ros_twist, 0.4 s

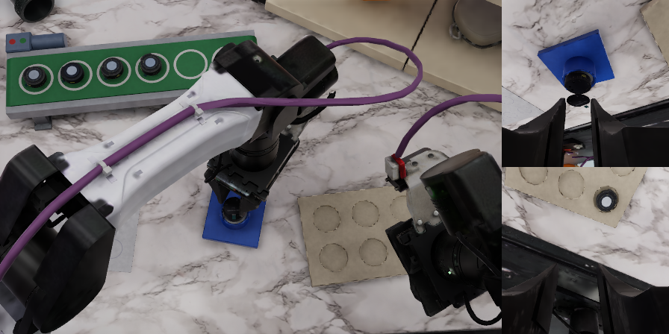R 171 -196 117, 28 17 -95, 51 -86 0, 43. L 275 33 69, -2 0 -100, -51 -86 0, 23. Camera 23 18 853, 35 0 -94, 3 -100 1

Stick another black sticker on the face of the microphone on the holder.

right_twist: {linear: {x: 0.000, y: 0.000, z: 0.000}, angular: {x: 0.00, y: 0.00, z: 0.00}}
right_gripper: {position: 0.044}
left_twist: {linear: {x: -0.001, y: -0.001, z: 0.000}, angular: {x: 0.00, y: 0.00, z: 0.00}}
left_gripper: {position: 0.013}
